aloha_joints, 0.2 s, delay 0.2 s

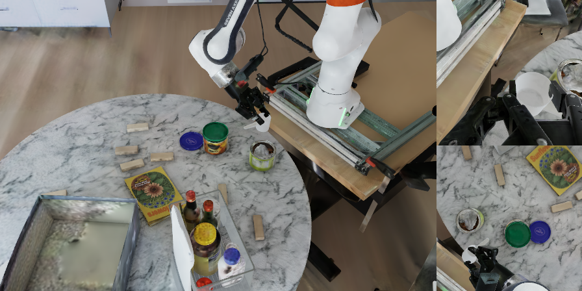R joints -88 15 47 -147 16 112 14, 251 -72 101, -26 75 -61, 91 41 10, 47. Camera 984 607 1018, -42 -54 -73, -78 62 0
[-1.528, 0.259, 0.826, -2.571, 0.284, 1.949, 0.236, 0.53]

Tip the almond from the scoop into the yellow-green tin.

[-1.399, 0.474, 0.680, -2.514, 0.171, 2.078, 0.414, 0.07]
